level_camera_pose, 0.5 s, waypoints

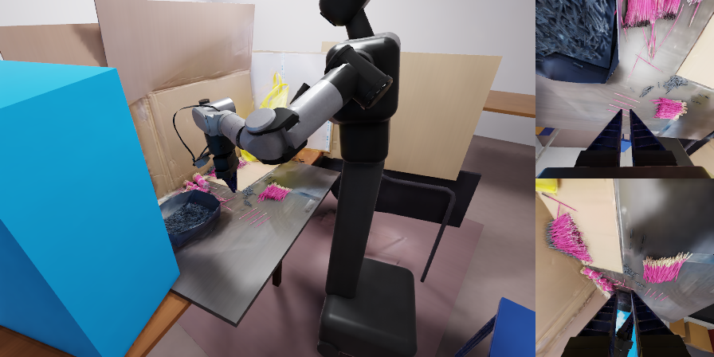R 11 523 1082, -54 83 -16, 74 37 -55, 24. L -118 543 871, 13 99 3, 23 -6 97, 15. Camera 645, 0 50 87, 100 0 0
R503631521446583484574537445024 L471636468513599503523494597015

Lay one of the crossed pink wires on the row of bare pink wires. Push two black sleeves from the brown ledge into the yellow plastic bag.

R516640530452586481547507412024 L471641469521598497515500599015
